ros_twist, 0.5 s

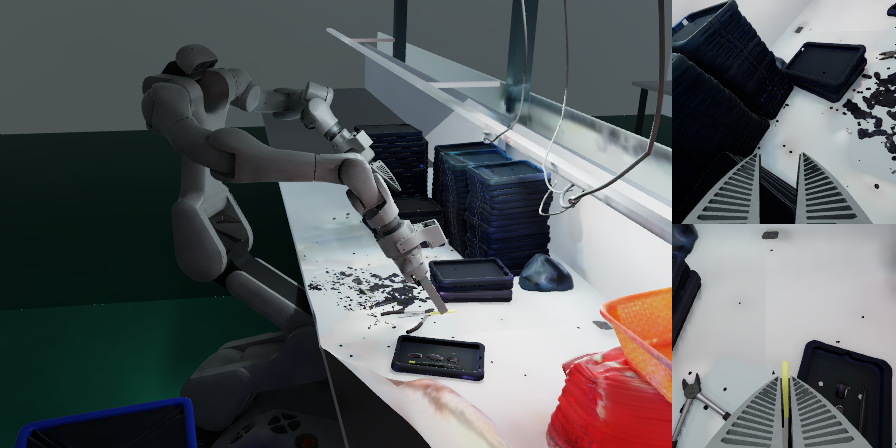R 730 -195 93, 47 22 -85, 44 -90 2, 7. L 468 287 206, 72 4 -69, -35 -84 -42, 41. Camera 1001 -1668 841, -32 88 -34, 94 34 0

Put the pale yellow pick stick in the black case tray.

right_twist: {linear: {x: 0.074, y: -0.077, z: -0.063}, angular: {x: 0.03, y: -0.01, z: -0.55}}
right_gripper: {position: 0.002}
left_twist: {linear: {x: 0.108, y: -0.085, z: -0.022}, angular: {x: 0.02, y: 0.26, z: -0.17}}
left_gripper: {position: 0.042}
